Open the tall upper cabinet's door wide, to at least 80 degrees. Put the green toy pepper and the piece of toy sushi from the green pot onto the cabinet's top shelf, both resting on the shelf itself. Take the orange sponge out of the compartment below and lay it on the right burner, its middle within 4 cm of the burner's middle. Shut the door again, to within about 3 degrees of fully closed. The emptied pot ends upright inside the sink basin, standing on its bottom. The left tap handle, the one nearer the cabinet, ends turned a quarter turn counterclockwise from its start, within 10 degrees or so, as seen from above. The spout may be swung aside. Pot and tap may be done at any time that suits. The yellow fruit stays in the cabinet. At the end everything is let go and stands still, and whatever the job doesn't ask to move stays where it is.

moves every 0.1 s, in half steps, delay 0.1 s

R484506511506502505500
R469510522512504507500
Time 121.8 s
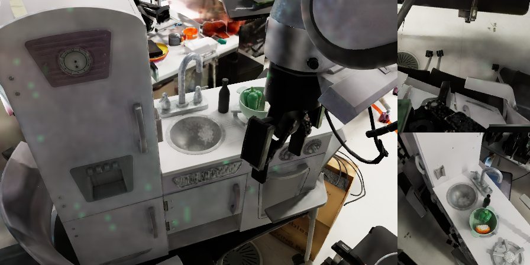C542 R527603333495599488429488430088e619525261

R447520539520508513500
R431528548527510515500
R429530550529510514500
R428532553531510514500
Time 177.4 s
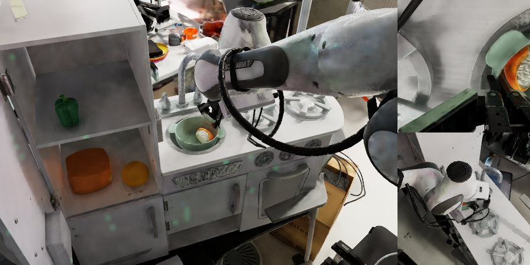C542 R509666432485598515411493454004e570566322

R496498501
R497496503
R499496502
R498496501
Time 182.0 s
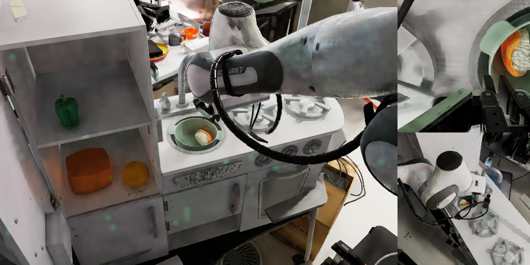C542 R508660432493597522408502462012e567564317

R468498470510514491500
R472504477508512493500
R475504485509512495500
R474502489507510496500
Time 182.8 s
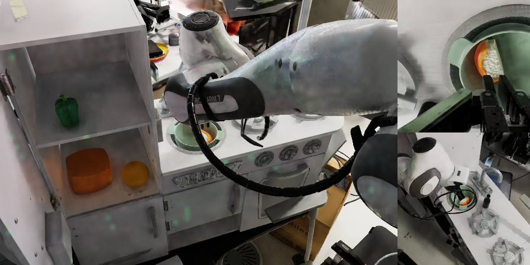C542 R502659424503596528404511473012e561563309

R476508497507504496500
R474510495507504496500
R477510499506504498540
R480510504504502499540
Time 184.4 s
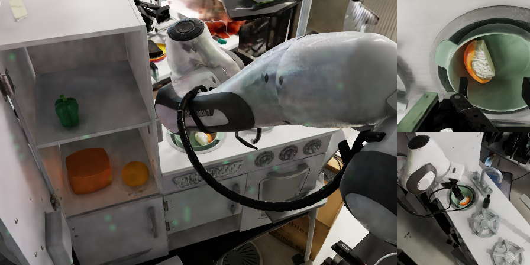C542 R498660423506595532404514476058e558565308

hold
hold
hold
hold
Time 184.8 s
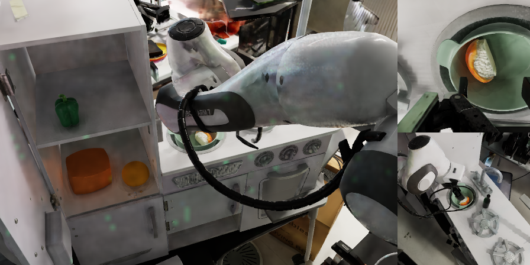C542 R499660424507595532404514477058e558565308

hold
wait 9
R499506498500492500500
R502510499500486500500
R505522503499474498500
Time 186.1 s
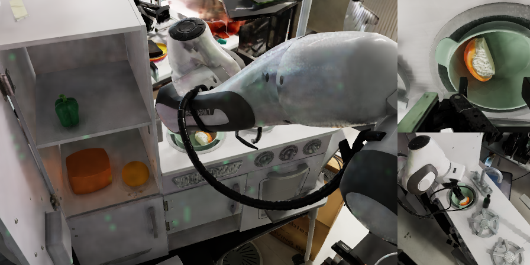C542 R498660424505595532404514476058e558565308

R512530505498462499500
R514536506498456499500
R517538507498454499500
R514536504498462501500
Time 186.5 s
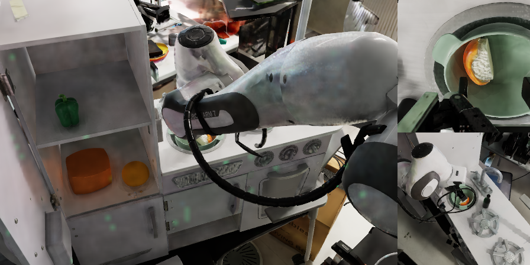C542 R498664426500595533410514460058e560566311

R511530501498470501500
R508522498500478500500
R503518497499486498500
R501516498499492498500
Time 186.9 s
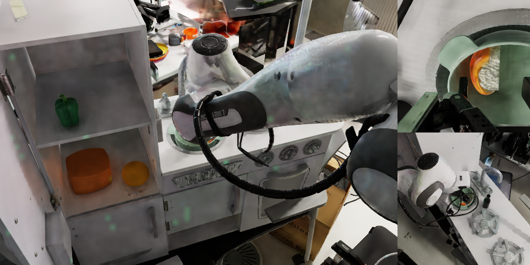C542 R500669427496595532416514448058e562566314

R502518499
R503522503
R504524507
R503524510
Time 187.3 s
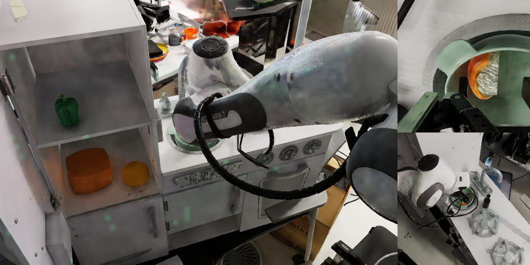C542 R500671427495595532417514446058e562567314

R500518508
R500512508
R498508507
R498506507
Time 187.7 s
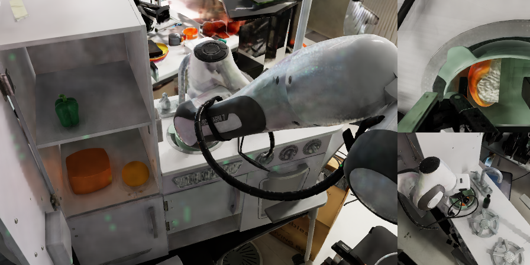C542 R500673427495595532417514446058e562567315

R498506507
R498506507
R498506509
R498504507
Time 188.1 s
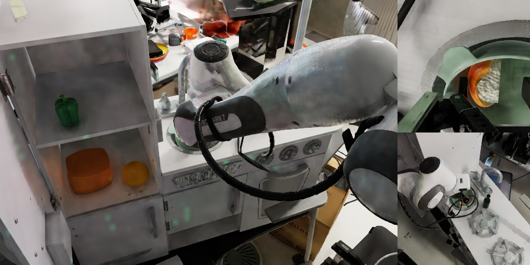C542 R500673427495595532417514446058e562568315

R500504506
hold
hold
hold
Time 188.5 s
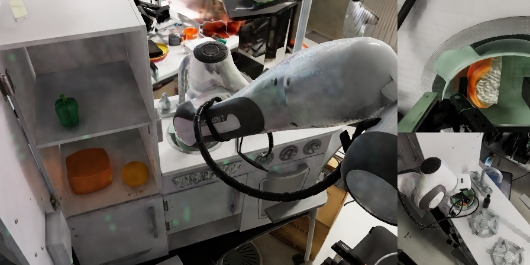C542 R500674428495595532418514445058e562569315

hold
hold
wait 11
R498498494500500500483
R494498493500500500483
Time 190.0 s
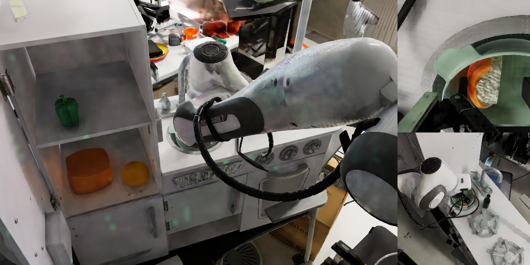C542 R500674428495595532418514445056e562569316

R493504492500500500486
R491508490
R491514492494500508500
R494518493488500516500
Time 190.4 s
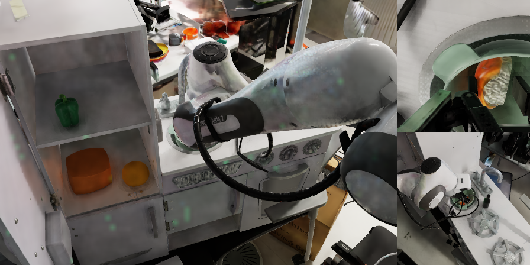C542 R499674428495595531418514445040e562569316

R497514497490500516500
R503508503495500510500
R499500502500500506500
R495498497
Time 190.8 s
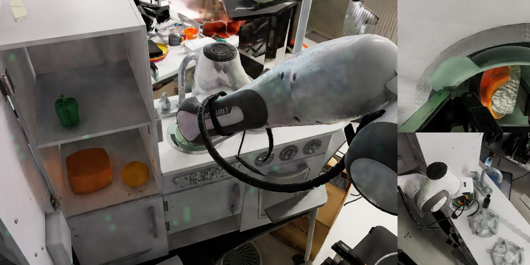C542 R500676428489596527417506445040e564569318

R494498493
R494498495
R499498496
hold
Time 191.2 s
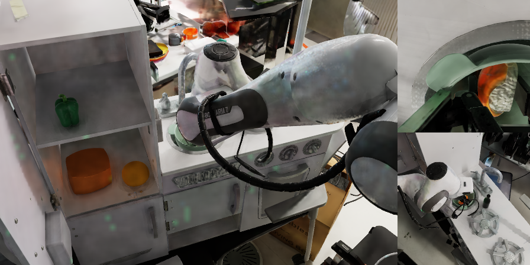C542 R499676428488596527417506445040e564569318

R503500497
R503500497
R503498495
R503498495
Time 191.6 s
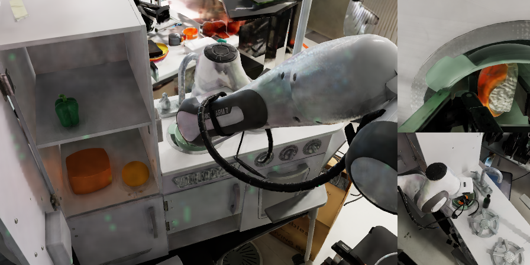C542 R499676428488595528417506445040e564569318

R503498495
R501498496
hold
hold
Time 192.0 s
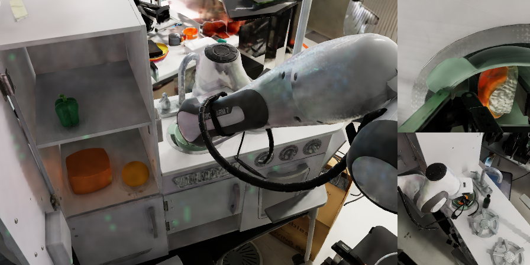C542 R499676427488595527417505445040e564569318

hold
hold
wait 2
R501500502500500500460
R501500502500498500460
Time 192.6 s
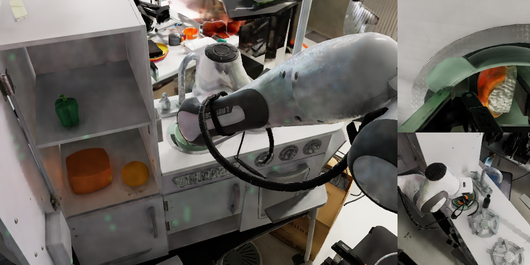C542 R499676427488595527417505445039e564569318

R501500502500500500462
R501500502500500500468
R500500500500500500468
R500500500500500500468
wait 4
R502482499
R503464497501500504490
R509426489504500507490
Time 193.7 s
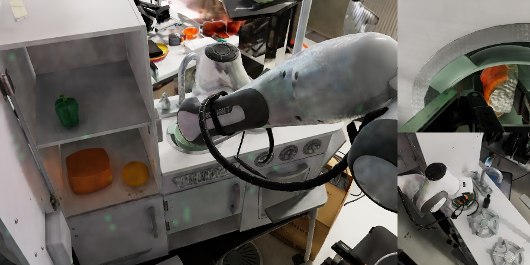C542 R499675427488595528417505444031e565568318

R513396480507500508490
R517374459507500510490
R520364440507498510490
R522364420507498510490
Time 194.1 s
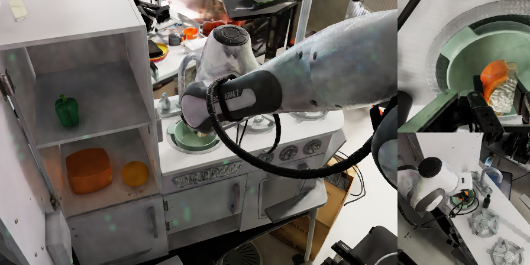C542 R499661427483593531417503445031e568559314

R524368407509500510490
R522374399511500509490
R519380396513502509490
R507388391515506508490
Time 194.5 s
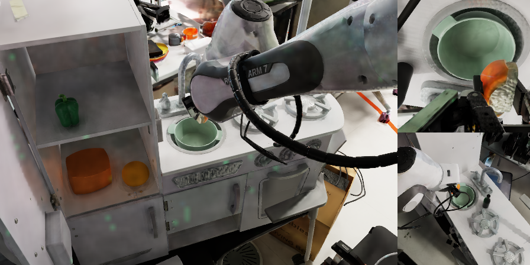C542 R499641416476590535418500443031e576544302

R496394389515508508490
R481402387517510509490
R469408390518510511490
R459426406516512510490
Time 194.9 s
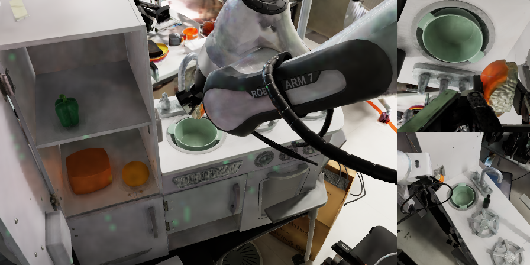C542 R496625400472586543417501445031e585534290

R454442422514512511490
R457458446511512507490
R445472464511512507490
R434482476512512505490
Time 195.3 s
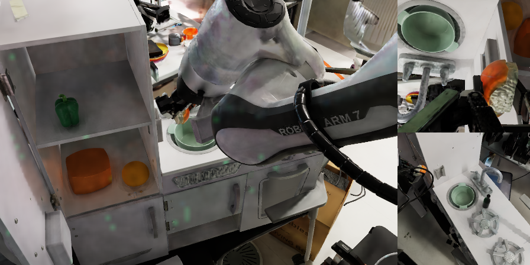C542 R488617386470582548415500447031e590530283

R428486484512512505490
R416488492511512503490
R404492501513512502490
R398496507513514500490
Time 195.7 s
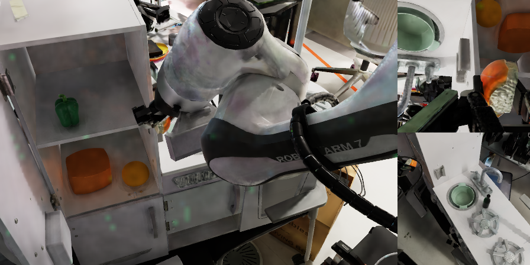C542 R478616377468580551414498449031e588531281

R420498518512514498490
R419500528512514498490
R413500536514516498490
R416498540514516498490
